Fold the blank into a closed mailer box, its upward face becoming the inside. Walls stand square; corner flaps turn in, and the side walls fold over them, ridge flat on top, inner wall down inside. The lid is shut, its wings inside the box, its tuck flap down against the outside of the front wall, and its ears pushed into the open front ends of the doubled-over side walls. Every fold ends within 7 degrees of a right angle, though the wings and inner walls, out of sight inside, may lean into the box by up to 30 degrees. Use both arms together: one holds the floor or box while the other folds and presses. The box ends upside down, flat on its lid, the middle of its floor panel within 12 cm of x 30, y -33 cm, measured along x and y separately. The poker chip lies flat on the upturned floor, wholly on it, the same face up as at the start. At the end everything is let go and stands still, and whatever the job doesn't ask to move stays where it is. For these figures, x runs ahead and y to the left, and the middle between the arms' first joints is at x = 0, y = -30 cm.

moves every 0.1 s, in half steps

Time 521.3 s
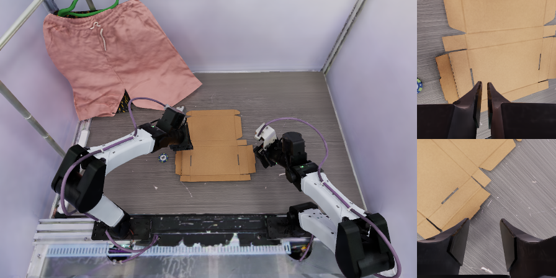C561 R550715365448555565567478571046 L489716369532584544595469490009

R387512404466392472500 L540528478479520580500
R398510406468400474500 L505528475484512564500
R409508412471408477500 L485530476488508551500
R430502424477424484500 L471536477491506536500
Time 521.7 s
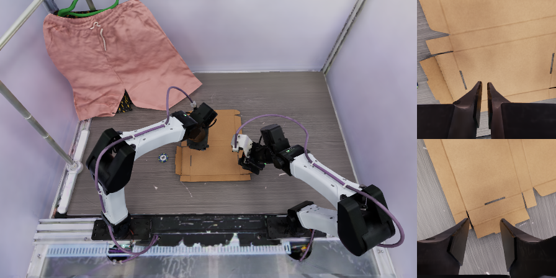C561 R533718354436571527524485596046 L497720369512592537599494484009

R443500436479436488500 L471538479492504524500
R464512452484454493500 L478526484497504515500
R474522462487468496500 L483516485498504511500
R485526474492480500500 L485514485498504511500
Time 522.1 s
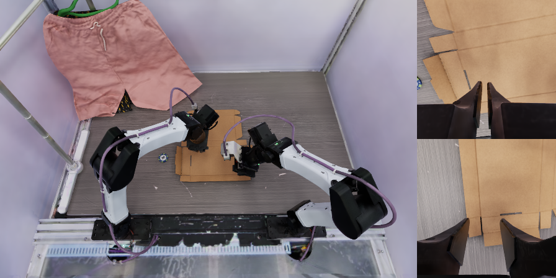C561 R528721349436577510503490599046 L495722368508593536599498484009

R488526480494486501500 L485516485498504511500
R489518484494490503500 L485516485498504511500
R491514483495492505500 L487514484498504509500
R491508485495492505500 L487514484498504509500
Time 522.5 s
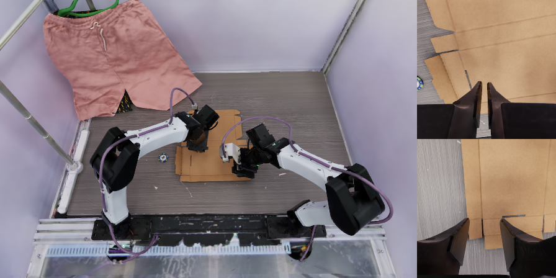C561 R528723348437577508501491600046 L495722368507593536599500483009

R491506485495492505500 L489514484495502507500
R491504485495492505500 L490510490497502505500
R491504485495492505500 L495504493
R493504485494494503500 L495504497
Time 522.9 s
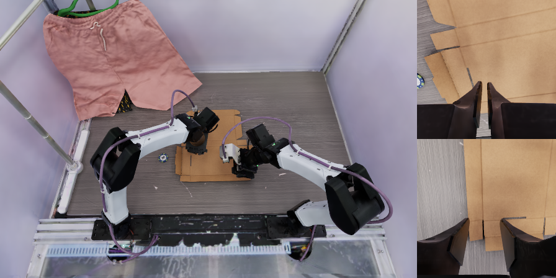C561 R527723348436576506499491600046 L493723366505594535598502482009

R496504489496496503500
R496502493
R499502496
hold
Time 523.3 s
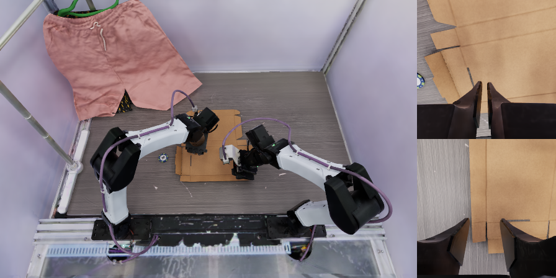C561 R527723346435576504498493600046 L493724366505594535598502482009

hold
hold
R493510497504500497500 L501512496500500500540
R486522493507498495500 L503526493500498500540
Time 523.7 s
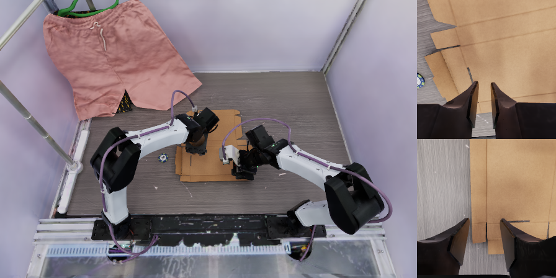C561 R526724346435576503496492600046 L493724366504594534598502482034

R482534489509500494500 L503540493500500500530
R483540495511504492500 L510544498
R491536508511508494500 L513538504503498495500
R496528519509510494500 L516530509505498495500
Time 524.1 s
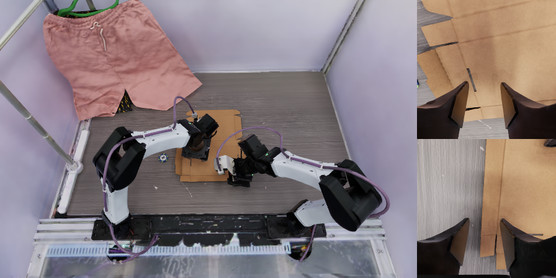C561 R523730341436577502491490599046 L491731363502595532598504481049

R501520524507512496500 L516520511507498493500
R502514522506510497500 L516518511507498493500
R503512518506510497500 L516520509505498495500
R505510513504508497500 L514520509505498495500
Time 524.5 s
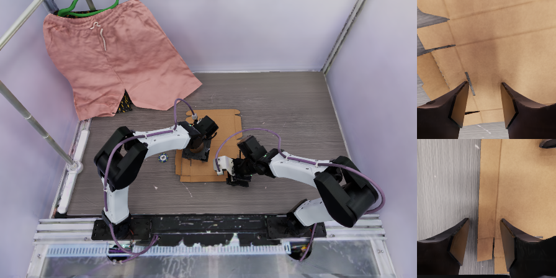C561 R523732343436577504492489599046 L492733364503595533598504481049

R507508513504508497500 L514526509505498495500
R506506511504508497500 L514528509505498495500
R506504511504508497500 L514532509505498495500
R506504511504508497500 L514538509505498495500
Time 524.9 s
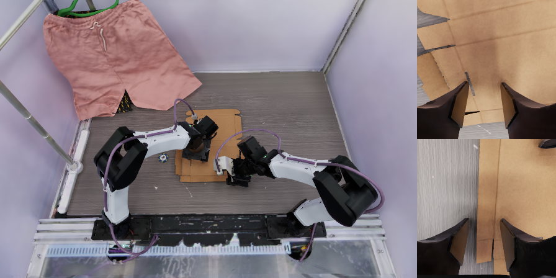C561 R522733343436576505493488599046 L492733364503594533598504481049

R508504511501508496500 L514540509503498495500
R508504509501508496500 L514540509503498495500
R508504509501508496500 L514540509
R508504509501506496500 L514540509
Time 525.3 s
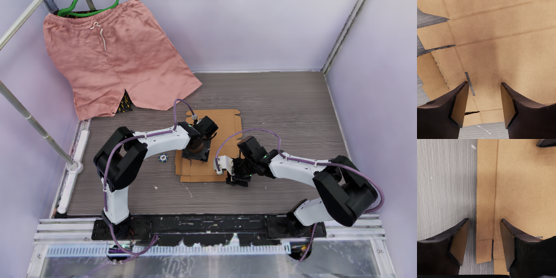C561 R522733344436576506495488599046 L492733364503594533598503481049

R507504507501504496500 L514540509
R507502505 L514540509
R505502503 L514540509
R505502503 L514540509
R505502503 L514540509
R504498507 L514540509
R502494510502502498500 L514540509
R501494516 L514540509
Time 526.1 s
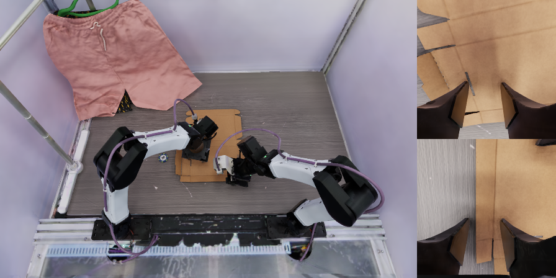C561 R522733344436577506496488599046 L492733364503594533598503481049

R502494522 L514540509
R500494520 L514540509
R500494520 L514540509
R500494518 L514540509
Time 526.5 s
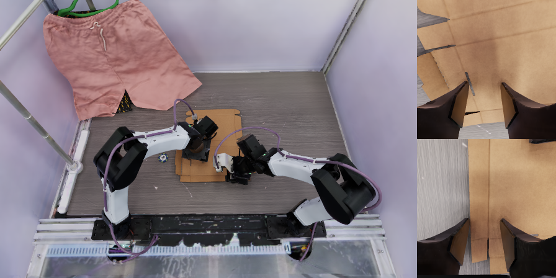C561 R523733346437577508497488599046 L492733364503594533598503481049

R499494515 L514540509
R500494510 L514540509
R499494506 L514540509
R499494506 L514540509
R499494506 L514540509
R499494506 L514540509
R499494506 L514540509
R499494506 L514540509
R499492506 L514540509
R499490506 L514540509
R499492506 L514540509
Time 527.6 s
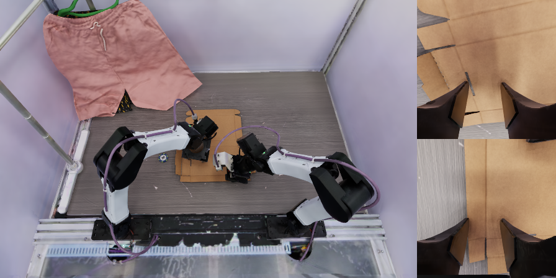C561 R523733347437578508497488599046 L492733364503594533598503481049

R499492506 L514540509
R497492505 L514540509
R497490505 L514540509
R497492505 L514540509
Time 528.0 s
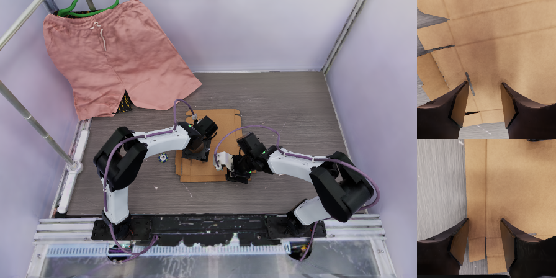C561 R523733347438578507496488599046 L492733364503594533598503481049

R497492505 L514540509
R495492505 L514540507
R493492505 L514540507
R491492506 L514540507
